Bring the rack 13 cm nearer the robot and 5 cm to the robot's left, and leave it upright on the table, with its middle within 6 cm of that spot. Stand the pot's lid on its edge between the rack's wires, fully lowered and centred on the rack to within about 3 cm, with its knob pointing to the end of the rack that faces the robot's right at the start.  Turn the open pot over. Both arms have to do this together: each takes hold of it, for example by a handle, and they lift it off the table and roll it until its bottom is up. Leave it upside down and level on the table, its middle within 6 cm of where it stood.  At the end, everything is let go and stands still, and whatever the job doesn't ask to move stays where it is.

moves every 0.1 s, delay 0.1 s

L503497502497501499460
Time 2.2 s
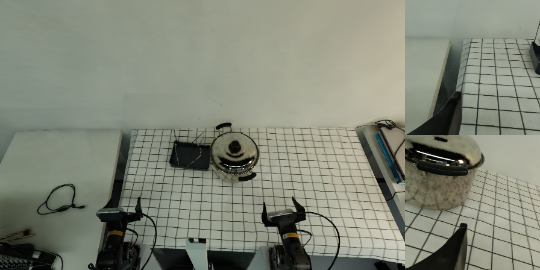C555 R567723328499533594596474510101 L419725332496529596600503503101

L505495504493503498460
L513487512486506496460
L520480520481509494476
L529478533476510493488
L535480543473509493500
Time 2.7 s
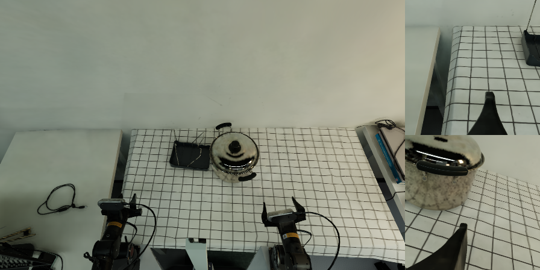C555 R567723328499533594596474510101 L424720338506549587600499494045

L540486551473506494500
L541491555474504497500
L542496555478501499500
L544499555480501501500
L546502553484498502500
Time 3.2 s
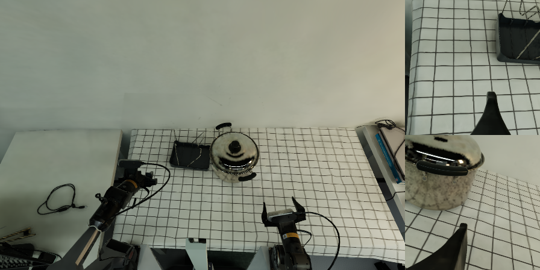C555 R567723328499533594596474510101 L442716360513576564599491490044

L546505553485498503500
L544506548489496503500
L541507544491496503500
L531506532493496503500
L522505522495497502500
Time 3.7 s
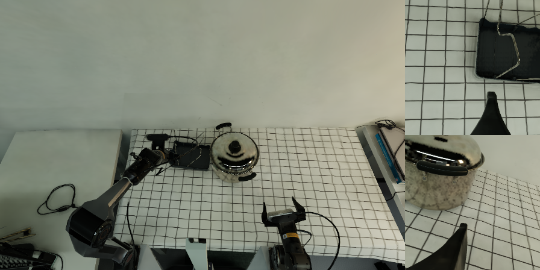C555 R567723328499533594596474510101 L459718378509585552600494494044

L511503511497498502500
L505501504
hold
hold
hold
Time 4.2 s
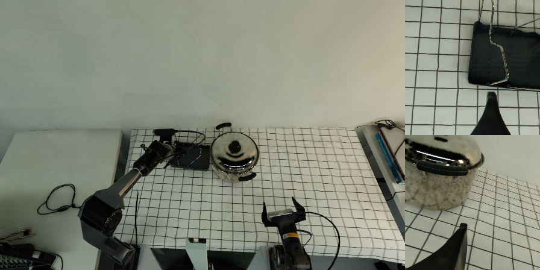C555 R567723328499533594596474510101 L463719382506587550600495496044

hold
hold
hold
hold
hold
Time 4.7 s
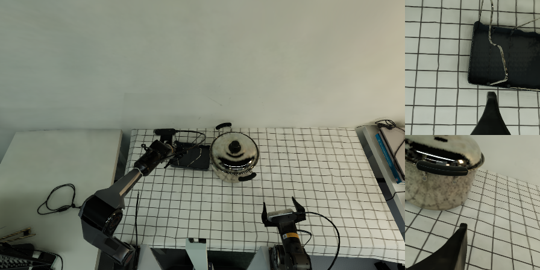C555 R567723328499533594596474510101 L464719382506587549600496496044

hold
L500505503500500500488
L501509506499500501488
L501519512497499502493
L501526517496499502500
L500528517495499502500
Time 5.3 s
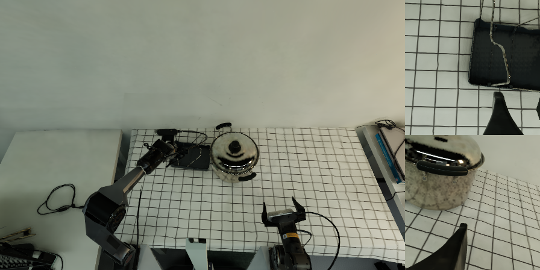C555 R567723328499533594596474510101 L465724384503589546600498496032

L499527516496499502500
L499518513498499501500
L499511509
L499503507500499499467
L499499506501500499467
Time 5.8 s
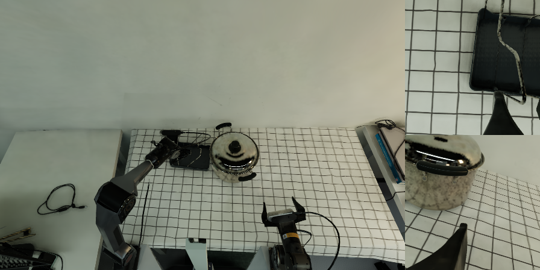C555 R567723328499533594596474510101 L465733387500591541600501498025

L499498505501500499481
L499500503
L498496502
L497492501
L491487493
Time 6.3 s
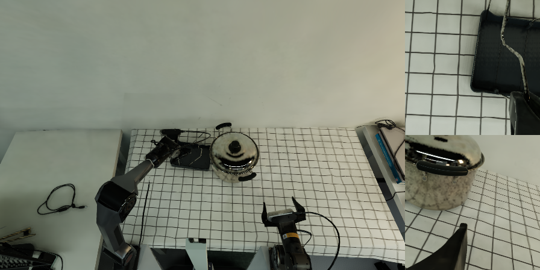C555 R567723328499533594596474510101 L465732388500591541600501498003

L485482485
L479482470
L477484459
L480490451502499498498
L483493449502499497498
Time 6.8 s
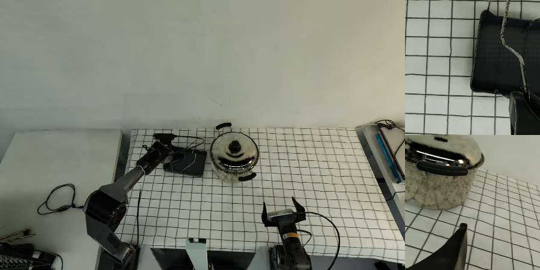C555 R567723328499533594596474510101 L456729375498592539600504497003

L488496453503499497498
L492497457504500497498
L496500469504500497498
L499503479504500497498
L501505490504501497498
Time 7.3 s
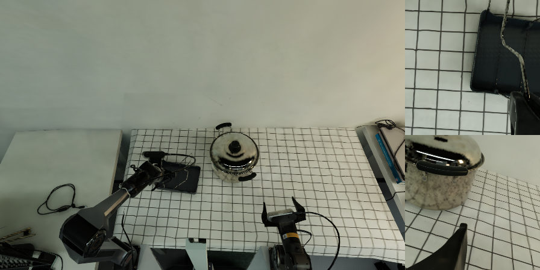C555 R567723328499533594596474510101 L450730357498592538600503499003

L503506497505501497498
L503506500504501498498
L503505500503501499498
L502503500
L501502500
